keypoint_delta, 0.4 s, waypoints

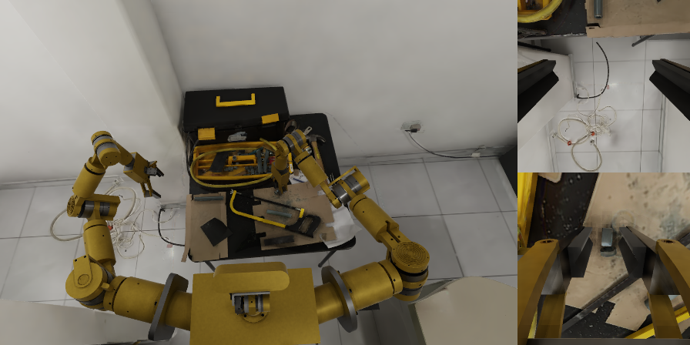R 79 1331 597, 1 100 -1, 50 -1 -87, 28. L -439 1164 538, 21 98 1, 3 0 -100, 90. Camera 1358, -1 89 46, 100 1 0

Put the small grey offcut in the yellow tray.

R499511500500499504505499497 L502502500500499495501500504
